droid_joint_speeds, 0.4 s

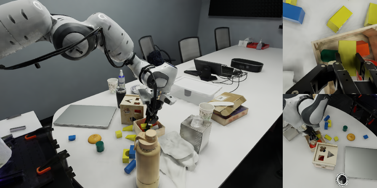R joints -13 68 7 -67 -1 116 18, 645 -65 75, -31 15 -94, 47 88 -1, 29. Camera 126 -650 646, 57 69 -44, 77 -64 -1

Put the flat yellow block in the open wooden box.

[0.00, 0.00, 0.00, 0.00, 0.00, 0.00, 0.00, 1.00]
